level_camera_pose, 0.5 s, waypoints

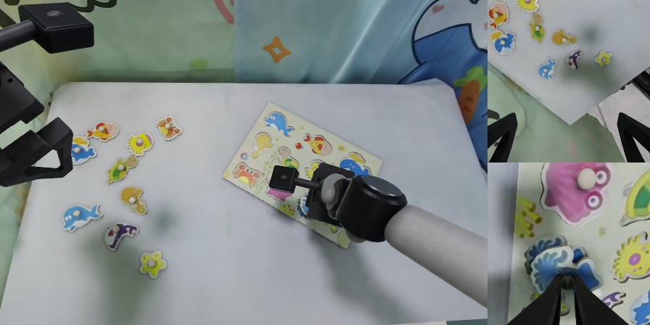R 183 574 152, 0 99 12, 28 -11 95, 11. L -203 291 137, 3 100 -1, 75 -3 -66, 89. Camera 607, 6 93 38, 100 -6 0
R546644288500599512528489595011 L449573284503600499575497434089

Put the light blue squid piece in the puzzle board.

R545644288501599512529488595000
